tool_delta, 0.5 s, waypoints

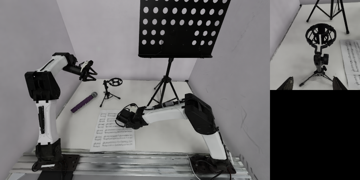R 0 631 410, -7 80 60, -100 -1 -10, 39. L -278 438 646, 86 49 15, 11 11 -99, 61. Camera 676, 1 66 76, 100 -2 0

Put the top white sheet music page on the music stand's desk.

R503491507505500502499 L494514502495498487501
